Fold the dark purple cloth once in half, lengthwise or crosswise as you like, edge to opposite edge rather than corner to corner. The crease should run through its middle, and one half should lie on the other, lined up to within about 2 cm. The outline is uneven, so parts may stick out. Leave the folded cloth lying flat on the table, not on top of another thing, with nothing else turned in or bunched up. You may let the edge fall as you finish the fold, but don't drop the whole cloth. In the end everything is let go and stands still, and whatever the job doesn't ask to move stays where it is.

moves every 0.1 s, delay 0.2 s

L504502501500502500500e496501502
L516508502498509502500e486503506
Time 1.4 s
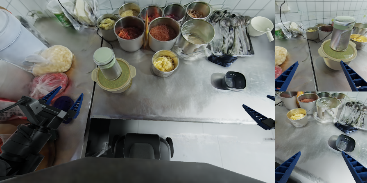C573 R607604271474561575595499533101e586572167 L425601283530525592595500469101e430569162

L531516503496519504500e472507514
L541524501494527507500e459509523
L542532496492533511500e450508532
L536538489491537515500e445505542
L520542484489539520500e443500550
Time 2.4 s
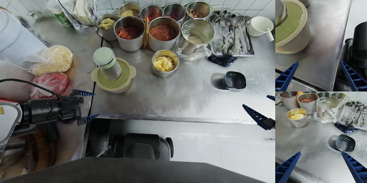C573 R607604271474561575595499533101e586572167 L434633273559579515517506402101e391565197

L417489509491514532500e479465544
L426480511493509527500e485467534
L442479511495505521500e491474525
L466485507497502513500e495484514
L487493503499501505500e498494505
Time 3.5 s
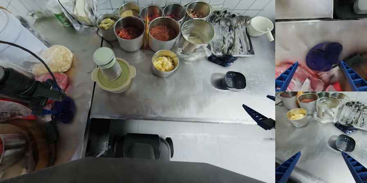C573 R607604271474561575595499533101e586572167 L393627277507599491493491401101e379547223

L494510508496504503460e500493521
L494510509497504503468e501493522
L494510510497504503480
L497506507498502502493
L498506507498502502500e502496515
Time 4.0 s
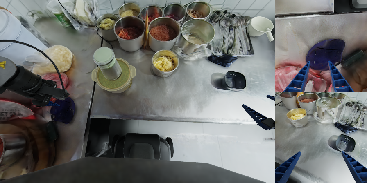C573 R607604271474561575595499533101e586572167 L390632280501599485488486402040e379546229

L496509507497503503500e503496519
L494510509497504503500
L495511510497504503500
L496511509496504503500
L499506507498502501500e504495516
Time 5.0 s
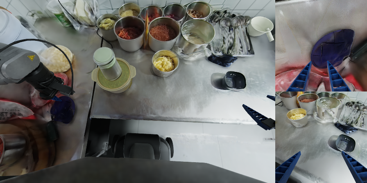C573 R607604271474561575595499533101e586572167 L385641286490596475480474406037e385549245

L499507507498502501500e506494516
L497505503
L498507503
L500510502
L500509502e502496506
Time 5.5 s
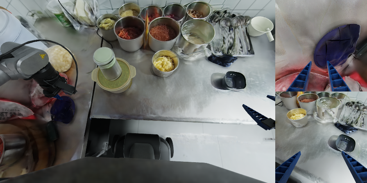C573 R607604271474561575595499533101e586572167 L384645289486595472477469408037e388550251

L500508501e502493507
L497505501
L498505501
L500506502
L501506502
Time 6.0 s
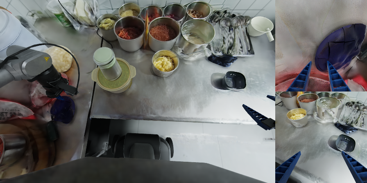C573 R607604271474561575595499533101e586572167 L383649289486595472477469408037e390550253

L500505501e502495505
L501503501e501493506
L498501501
L499502502
L500503501501500500483
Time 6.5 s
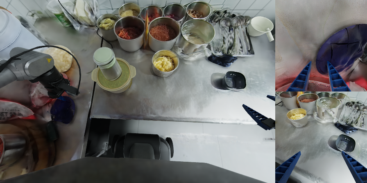C573 R607604271474561575595499533101e586572167 L383651289486595472477469408037e390549255

L502503501501501500483
L501504500500501500471
L500504499500500500478e502497505
L501503499500500500491e502496505
L500501500500500500491
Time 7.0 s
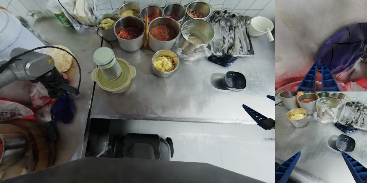C573 R607604271474561575595499533101e586572167 L383652289486595472476470408009e391549255

L501501501500500500491
hold
L501496501
L501492501
L500494501
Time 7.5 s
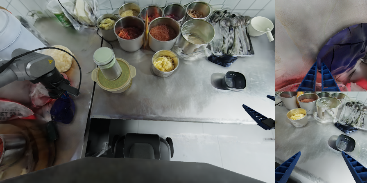C573 R607604271474561575595499533101e586572167 L383652289486595472477469408009e391548256

L500497501
hold
hold
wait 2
L501500505507497497491
L502501509514493494491
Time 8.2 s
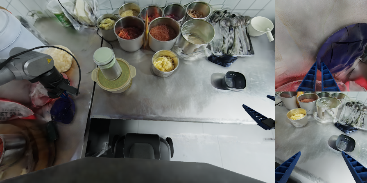C573 R607604271474561575595499533101e586572167 L383651289486595472476469408009e390547255

L499498503516492494491
L500494498516493494491
L499491496515494495491
L499491496515494496491
L500491496516494497491
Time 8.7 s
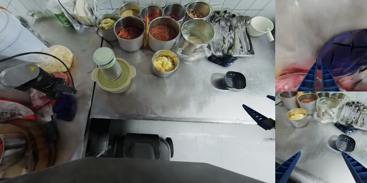C573 R607604271474561575595499533101e586572167 L384649293498600497486497401009e382538245

L500491494517494499491
L501491492517494500491
L502492490516495499491
L500494490513496500491
L501497491508498500491
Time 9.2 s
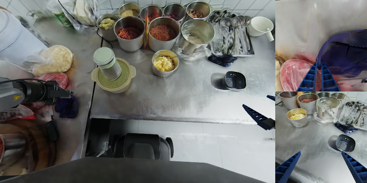C573 R607604271474561575595499533101e586572167 L385643293500596530499530404009e378525233

L502497493507498501491
L502496495508498500491
L504494492511498501491
L503492489515496502491
L504492486516496501491
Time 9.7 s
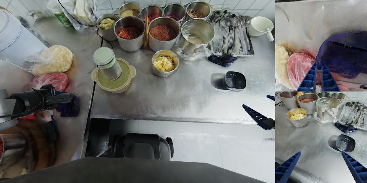C573 R607604271474561575595499533101e586572167 L385640291497588547505547412009e378522225

L495486483520492502491e516562383
L481482483517490504491e523550396
L476482480515489504491e536542410
L490488484513493503492
L502492487513496501492
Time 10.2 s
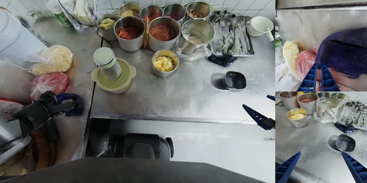C573 R607604271474561575595499533101e586572167 L388636288494574567507567426009e382540194

L502495487510498500492
L501499484506498500492
L500500483505499501492
L500501484505499500492
L499502484503499500492
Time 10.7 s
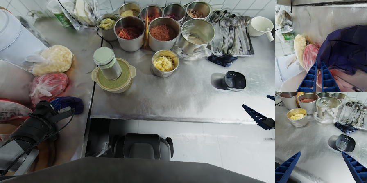C573 R607604271474561575595499533101e586572167 L389632280489559580508580441009e400553170

L500501483
L501501483501499501492
L501501484e518500488
L502504485
L500507485
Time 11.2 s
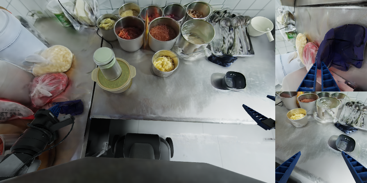C573 R607604271474561575595499533101e586572167 L389632274488556582507583444009e408554164

L501509485
L501509485
L502510486
L501512487
L501513488
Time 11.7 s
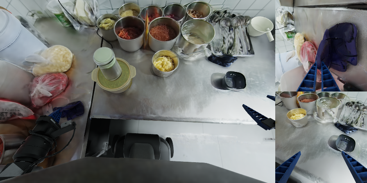C573 R607604271474561575595499533101e586572167 L390635267488556582508583445009e413553161

L501512488
L502513490
L502514492
L502514493e497503503
L501513493499500500492e495501503
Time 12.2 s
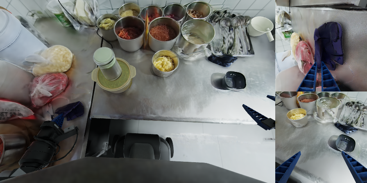C573 R607604271474561575595499533101e586572167 L390641262488556582508583444009e415555160

L501514493498500498492
L501513495497500499492
L501508497
L501504498
L501501495499500500514
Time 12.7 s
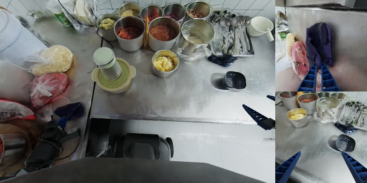C573 R607604271474561575595499533101e586572167 L391646260489558581508582443009e414556161

L501499493499500500512
L501496490500500500523
L502493490500500500515
L502495487499500500508
L502496485
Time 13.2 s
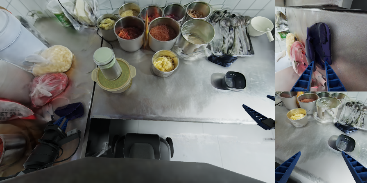C573 R607604271474561575595499533101e586572167 L391645258489558580508581442029e415554160

L502497484
L502498488
L502494492497500499500
L502489494494500499500
L500486494493500499500
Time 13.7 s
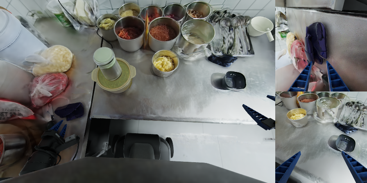C573 R607604271474561575595499533101e586572167 L392643251489560579509580441033e415548158

L500486493493500499500
L500487493493500500500
L500491495495500500500
L500490497496500499500
L500487498495500499500
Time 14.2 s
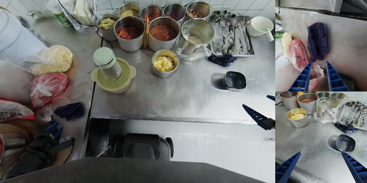C573 R607604271474561575595499533101e586572167 L392637249489568572510573432033e414539156

L500485499495500500500
L500486499495500500500
L500486498495500499500
L500485498495501499500
L499486498495501500500
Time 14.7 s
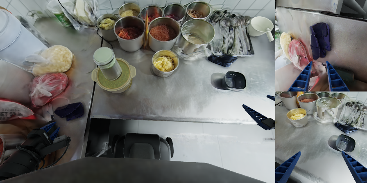C573 R607604271474561575595499533101e586572167 L393630249490574566511567427033e411532157

L499491499e499490501
L500497499
hold
hold
hold
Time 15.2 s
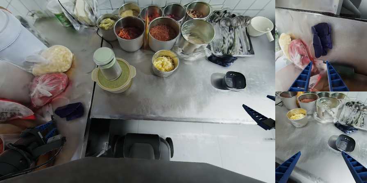C573 R607604271474561575595499533101e586572167 L393626249491577563510563423033e409525158

hold
hold
hold
hold
hold
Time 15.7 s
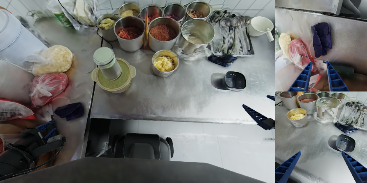C573 R607604271474561575595499533101e586572167 L392626249491577563511563423033e409525158

hold
hold
hold
hold
hold
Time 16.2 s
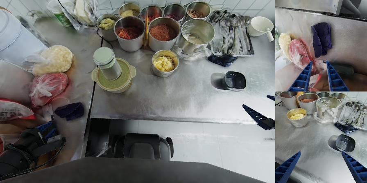C573 R607604271474561575595499533101e586572167 L392626249491577563511563423033e409525158

done
